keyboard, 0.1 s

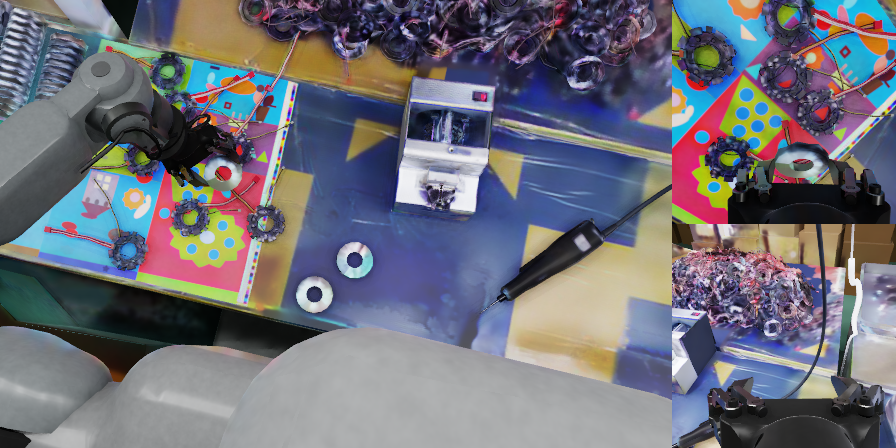R 505 864 75, -9 57 82, 99 0 11, 89. L -182 1067 282, 28 96 -8, 81 -20 55, 61. Camera 1133, 0 98 18, 100 0 0

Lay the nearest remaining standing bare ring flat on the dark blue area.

L> d14 f1 s5 k2 q2 l1 x13
